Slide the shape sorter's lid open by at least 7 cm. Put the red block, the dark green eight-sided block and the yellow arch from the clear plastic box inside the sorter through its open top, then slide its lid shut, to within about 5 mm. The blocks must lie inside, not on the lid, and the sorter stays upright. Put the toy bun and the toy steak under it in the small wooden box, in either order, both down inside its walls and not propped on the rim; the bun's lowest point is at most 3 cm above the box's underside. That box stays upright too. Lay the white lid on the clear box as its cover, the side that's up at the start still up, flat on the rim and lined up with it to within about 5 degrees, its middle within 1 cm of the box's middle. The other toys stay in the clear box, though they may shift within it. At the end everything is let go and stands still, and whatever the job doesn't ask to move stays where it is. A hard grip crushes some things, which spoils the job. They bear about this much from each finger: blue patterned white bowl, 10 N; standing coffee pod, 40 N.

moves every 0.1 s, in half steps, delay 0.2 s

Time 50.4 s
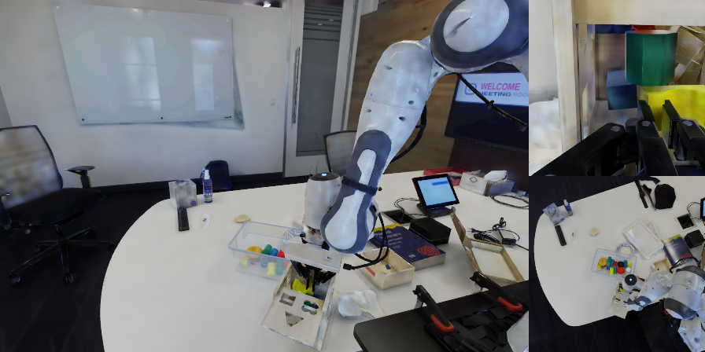C520 R539644399500600499408500540013e586481368

R496512506
R496512506
R498512504
R498510502
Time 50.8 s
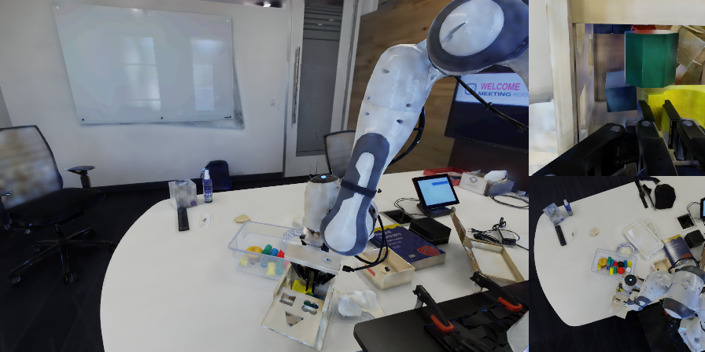C520 R539645399500600499408500540012e585482369

R500508502
hold
hold
hold
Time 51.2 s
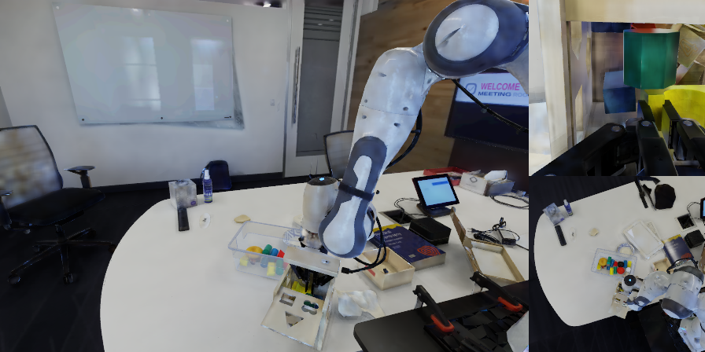C520 R538647400500600500408500539012e584484369

hold
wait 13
R504482496500502500514
R510466491500502500514
R510440491500500500514
